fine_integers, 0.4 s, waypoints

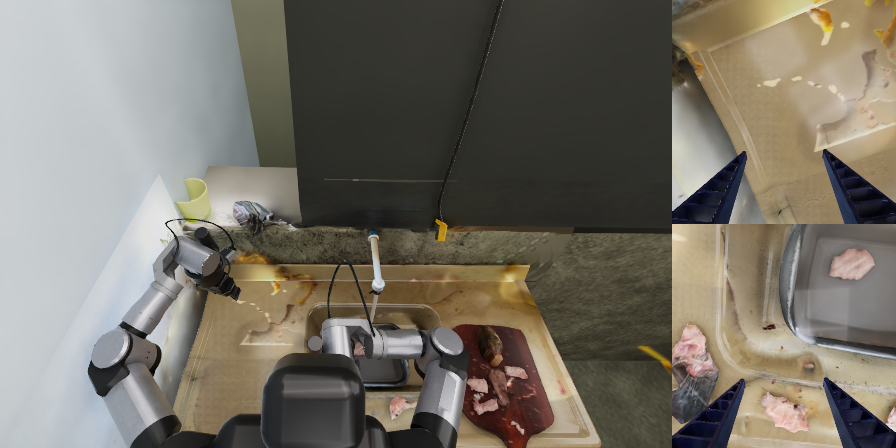R 281 -64 84, 19 3 -98, 15 -99 0, 75. L 503 291 169, 23 -7 -97, -33 -94 -1, 76. Camera -91 -46 1123, 69 -2 -72, -1 -100 2
28070,-6430,8379,-30991,-2375,-2965,7465,50268,29080,16902,30422,-5162,3686,7598

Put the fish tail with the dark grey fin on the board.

25686,6090,6079,-30954,-3163,-2754,7624,50266,29077,16900,30415,-5179,3686,7572
